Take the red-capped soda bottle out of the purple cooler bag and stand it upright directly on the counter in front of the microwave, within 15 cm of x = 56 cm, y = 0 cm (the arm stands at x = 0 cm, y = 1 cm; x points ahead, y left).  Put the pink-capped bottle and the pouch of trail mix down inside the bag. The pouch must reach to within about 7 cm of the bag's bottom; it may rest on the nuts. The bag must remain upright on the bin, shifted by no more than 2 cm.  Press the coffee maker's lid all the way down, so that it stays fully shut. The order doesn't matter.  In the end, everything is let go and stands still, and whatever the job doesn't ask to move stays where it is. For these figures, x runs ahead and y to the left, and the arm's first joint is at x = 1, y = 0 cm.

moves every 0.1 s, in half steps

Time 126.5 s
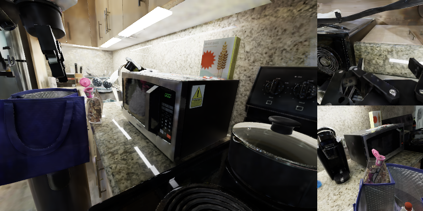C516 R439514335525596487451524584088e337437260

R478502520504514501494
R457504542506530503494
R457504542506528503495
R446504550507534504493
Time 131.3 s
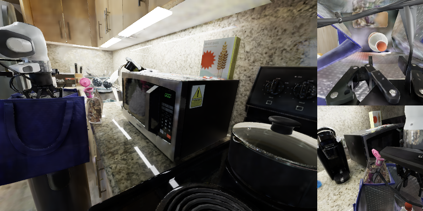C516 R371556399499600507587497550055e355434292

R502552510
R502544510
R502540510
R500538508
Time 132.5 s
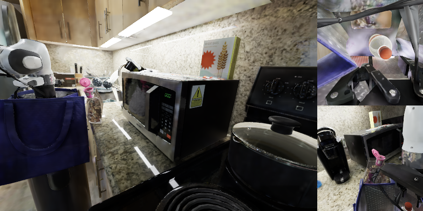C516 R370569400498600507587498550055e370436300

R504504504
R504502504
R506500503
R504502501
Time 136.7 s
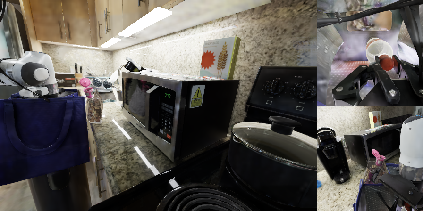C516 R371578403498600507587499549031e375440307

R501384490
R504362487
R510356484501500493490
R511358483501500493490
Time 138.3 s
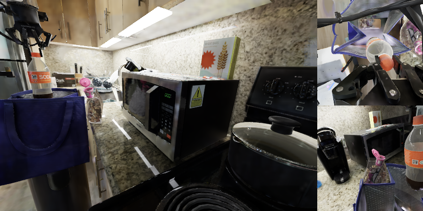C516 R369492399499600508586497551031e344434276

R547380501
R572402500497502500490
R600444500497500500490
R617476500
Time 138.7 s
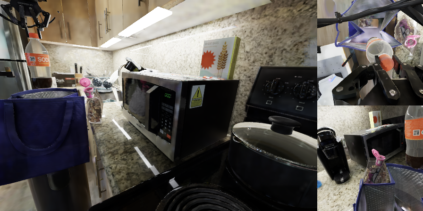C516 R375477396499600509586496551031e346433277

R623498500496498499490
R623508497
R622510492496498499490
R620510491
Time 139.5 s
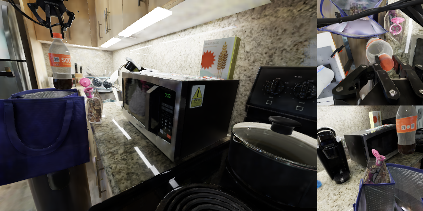C516 R399477393497600509584497555031e352432280

R598510494
R602516493497500497490
R605520493496498496490
R613524490
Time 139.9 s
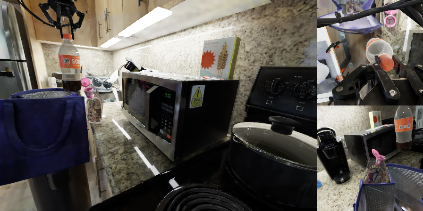C516 R412478390497600508582498557031e356432282

R620532491497498497490
R622542492
R617546497499498496490
R612558497499498496490
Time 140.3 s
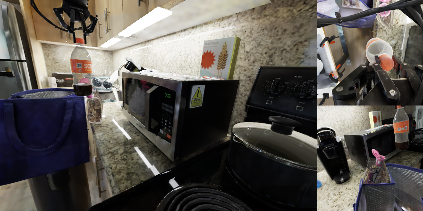C516 R425482387496600508581499559031e361432284

R606566497499498496490
R599570496499498496490
R596582493
R590590490498498493490
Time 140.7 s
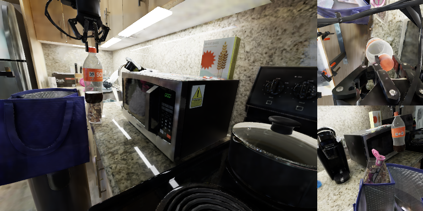C516 R436490387495600508579499561031e366433286

R586596489498498493490
R568576490497498494490
R565578488
R568582488498498493490
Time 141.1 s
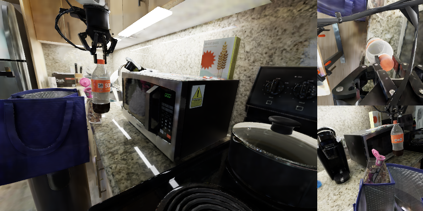C516 R443500386495600508578499562031e369433288

R575592486498498493490
R563578486
R558586486
R552588489
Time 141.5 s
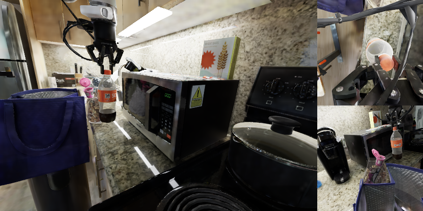C516 R448508385495600508577499564031e372434289

R548590491
R539572491
R534566491
R528558491
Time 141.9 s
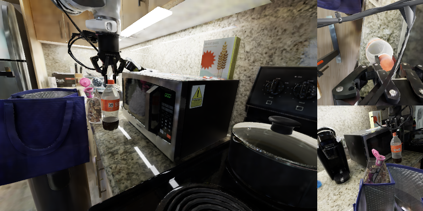C516 R451518385495600508577499564031e375434291

R525556491
R524554490
R522550491
R522542491
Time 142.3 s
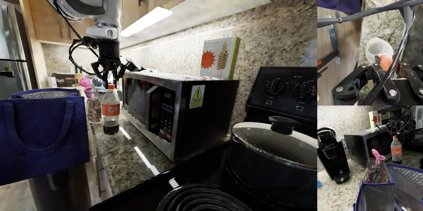C516 R452523384495600508577499563031e375434291

R522540491
R522538491
R521540493
R523540494
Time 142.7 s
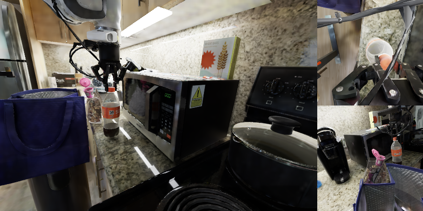C516 R452526384496600508577498563031e376435291

R523536494
R523530494
R520524494
R520522494
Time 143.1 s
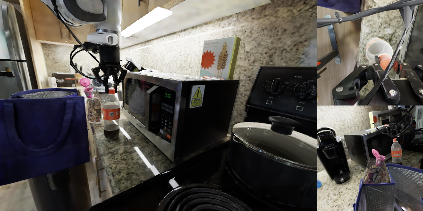C516 R452527384496600508577498563031e376435292

R520520494
R517518494
R513514496
R507512496
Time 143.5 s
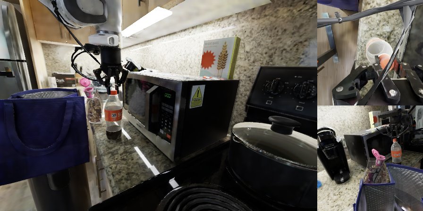C516 R454528384498600508577497564031e377435292

R504512496
R503512497
R500510497
R500510497499500501525
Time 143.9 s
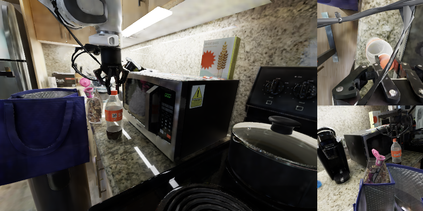C516 R454529384498600508577496564031e377435292

R500512497499500501525
R500512497499500501525
R500506500499500501516
R497498503501500501507
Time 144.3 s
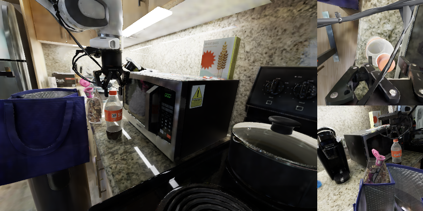C516 R455531383498600506577498564056e378435292

R497490503
R497490503
R497490503
R497490503
R496490501
R496492501
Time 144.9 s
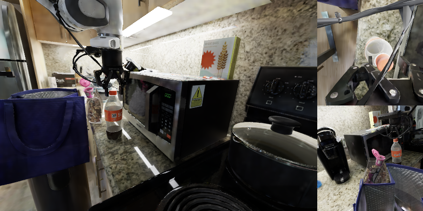C516 R455530384498600507577497564056e378435292

R494496500
R494498500
R496500499
R497502497
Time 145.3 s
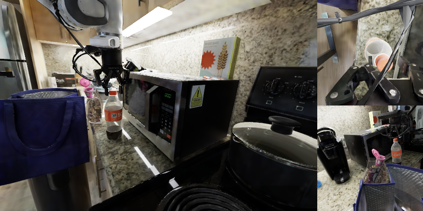C516 R455530384498600508577497563056e377435292

R497502497
R497502497
R497502497
hold
hold
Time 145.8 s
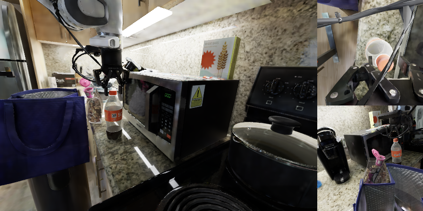C516 R455530384498600507577497563056e377435292

hold
R500462500
R499424501
R493384513506500494493
R488360524511500489493
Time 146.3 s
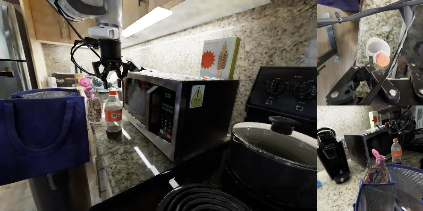C516 R454523384497600508577497564053e376435291

R481358537517498486488
R474366547518498484493
R476388568521498481488
R479406585522500480493
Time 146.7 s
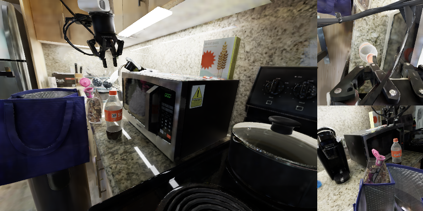C516 R450500391507598518574483565036e368433288

R487434599524502481488
R496454605524504481493
R502466605522504483495
R506472603522504483493
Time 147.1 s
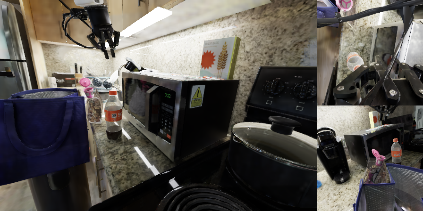C516 R446491405515594530571469563026e366433288

R510474607521504481493
R512474609521504481495
R510474613521502481493
R509472614522502483492
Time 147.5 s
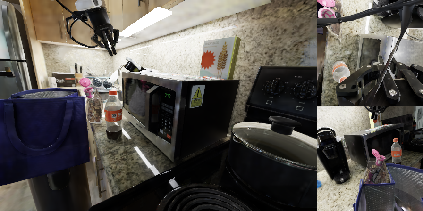C516 R445487418523589539567456560015e368433290

R509472614524502481495
R510470616524502481492
R507470616524502481492
R506470617524502484495
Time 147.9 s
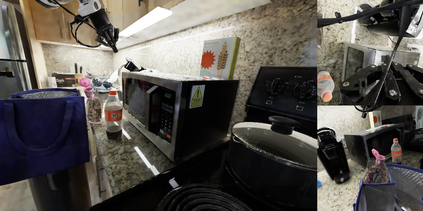C516 R445482432531582548561444556004e371435294

R505470619524502484500
R505470622525502485500
R505470622525502485500
R503470623525500485490
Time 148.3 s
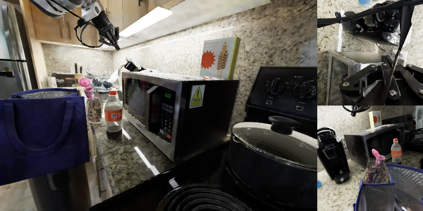C516 R444478446538574556556434550003e376437300

R503470623525500485497
R503472623527500487497
R506476623525500488500
R509482626521500490500
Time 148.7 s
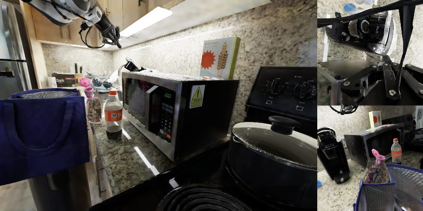C516 R443473460543565563550425544000e381441307

R510486619520500491500
R513492621517500494500
R516498619515500496500
R517502611511500497500
